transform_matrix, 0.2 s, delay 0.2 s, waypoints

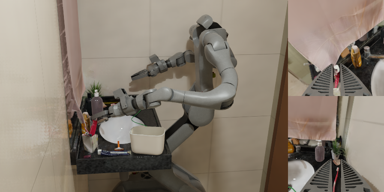R 390 -277 214, 93 -3 -37, 1 -100 9, 24. L 627 274 174, 82 -38 -42, -53 -78 -33, 18. Camera 534 1786 836, -10 -93 -34, -99 10 0
right matrix: 0.369 0.009 0.929 0.390 0.089 -0.996 -0.025 -0.277 0.925 0.092 -0.368 0.214; gripper: 0.024
left matrix: 0.203 -0.530 0.824 0.627 -0.499 -0.779 -0.379 0.274 0.842 -0.334 -0.422 0.174; gripper: 0.018

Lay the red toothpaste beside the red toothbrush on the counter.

right matrix: 0.383 0.006 0.924 0.390 0.088 -0.996 -0.030 -0.277 0.919 0.093 -0.382 0.214; gripper: 0.026
left matrix: 0.207 -0.533 0.820 0.623 -0.493 -0.781 -0.383 0.269 0.845 -0.325 -0.425 0.189; gripper: 0.000
